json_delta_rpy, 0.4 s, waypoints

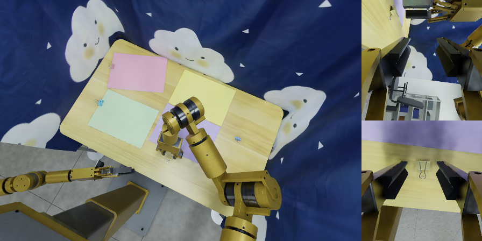R 358 -176 47, -18 -2 -98, 11 -99 0, 42. L 227 -59 96, 50 -86 0, 13 8 99, 37. Camera 333 -240 893, 22 10 -97, 43 -90 1

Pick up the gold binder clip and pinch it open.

{"right": {"position": {"x": -6.0, "y": -1.7, "z": -29.4}, "rotation": {"roll": -0.4, "pitch": 0.4, "yaw": -0.5}, "grip": 0.47}, "left": {"position": {"x": 0.0, "y": 0.0, "z": -0.1}, "grip": 0.42}}
